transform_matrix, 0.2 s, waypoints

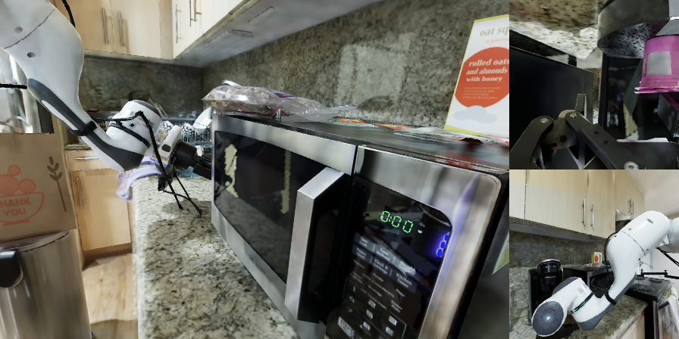R 793 88 94, 67 -62 -41, 67 74 -2, 70. Camera 319 -456 321, 71 65 -27, 69 -73 6
matrix: -0.315 0.672 0.671 0.793 0.260 0.741 -0.619 0.088 -0.913 -0.021 -0.408 0.094; gripper: 0.070

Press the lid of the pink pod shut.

matrix: -0.297 0.663 0.687 0.792 0.256 0.748 -0.612 0.086 -0.920 -0.006 -0.393 0.091; gripper: 0.071
